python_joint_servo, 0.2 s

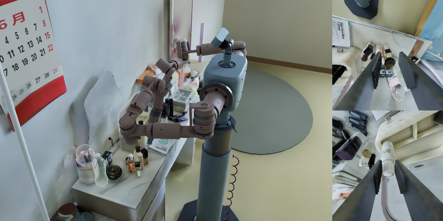R joints -11 107 17 -74 44 112 -80, 449 -51 248, 45 -16 -88, 39 92 3, 23. L joints 4 75 -14 -110 96 -115 -106, 309 286 255, 13 20 -97, -24 96 17, 31. Camera -254 1454 1335, 31 -77 -56, -93 -37 0
right.servo_j([-0.198, 1.862, 0.291, -1.294, 0.764, 1.952, -1.389])
right.gripper.move(0.023)
left.servo_j([0.065, 1.311, -0.241, -1.928, 1.671, -2.015, -1.852])
left.gripper.move(0.031)

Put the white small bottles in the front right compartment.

right.servo_j([-0.217, 1.847, 0.296, -1.264, 0.775, 1.930, -1.424])
right.gripper.move(0.016)
left.gripper.move(0.029)
